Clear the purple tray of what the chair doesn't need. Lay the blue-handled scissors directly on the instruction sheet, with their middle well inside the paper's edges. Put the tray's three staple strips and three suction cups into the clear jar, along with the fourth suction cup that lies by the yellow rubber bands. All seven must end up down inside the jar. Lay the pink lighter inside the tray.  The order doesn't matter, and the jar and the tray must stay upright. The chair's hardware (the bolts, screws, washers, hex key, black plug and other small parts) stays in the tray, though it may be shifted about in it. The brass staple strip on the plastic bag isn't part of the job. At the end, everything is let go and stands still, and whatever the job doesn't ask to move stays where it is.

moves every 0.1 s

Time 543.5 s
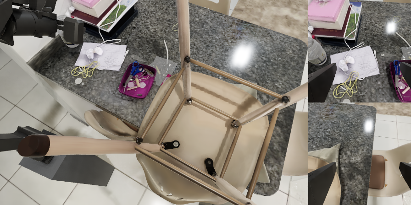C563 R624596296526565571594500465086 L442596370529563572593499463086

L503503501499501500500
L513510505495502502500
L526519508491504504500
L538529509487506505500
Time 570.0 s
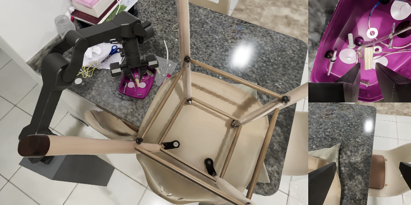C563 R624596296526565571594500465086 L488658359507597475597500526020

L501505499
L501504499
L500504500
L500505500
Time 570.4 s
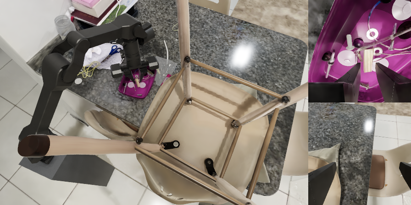C563 R624596296526565571594500465086 L488659359507597475597500526020

L500505500
L499505500
L500504500
L500502500
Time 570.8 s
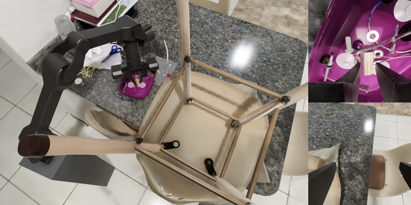C563 R624596296526565571594500465086 L488661359507597475597500526020

hold
hold
hold
hold
L500500500501500500488
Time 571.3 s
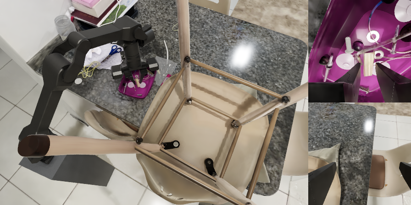C563 R624596296526565571594500465086 L488661359507597475597500526016

L500500500501500500488
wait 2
L500499500
L500497500
L497480501
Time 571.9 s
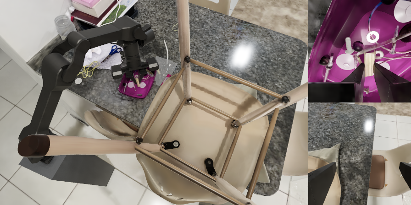C563 R624596296526565571594500465086 L488660359507597476597500526010

L493463503502500500500
L484455509508502501500
L479458515513504501500
L475461519515505502500
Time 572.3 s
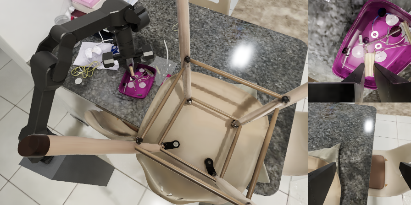C563 R624596296526565571594500465086 L482644363505599487597498523010

L474461519515505502500
L473461519515505502500
L473460519516504502500
L484476512509502501500
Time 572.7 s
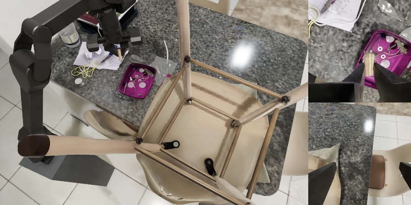C563 R624596296526565571594500465086 L472629371503600507599496516010

L494491504503501500500
hold
hold
hold
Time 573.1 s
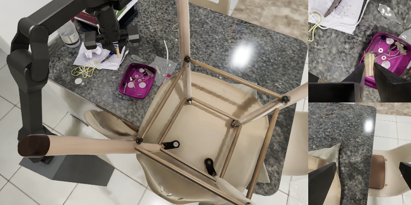C563 R624596296526565571594500465086 L472628371503600507599496515010

hold
L494500509503498500500
L477499534508494501500
L452496563516488503500
L425492582521483506500
